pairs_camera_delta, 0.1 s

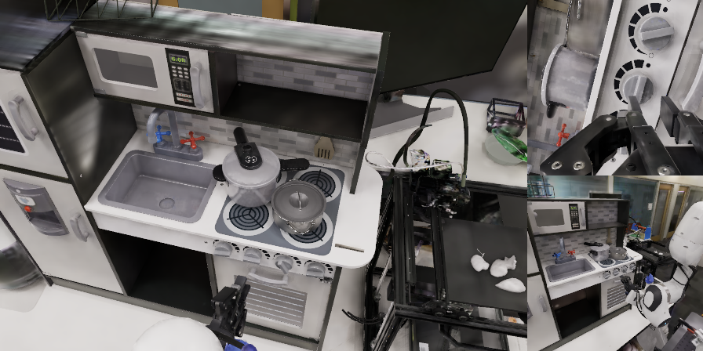R -45 237 962, 36 -69 63, 24 72 65, 25. Camera 1333, 0 -68 -74

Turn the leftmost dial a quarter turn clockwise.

position x=-25 y=-5 z=+5 rotation rx=-0.4 ry=+0.1 rz=-1.4 grip=-1
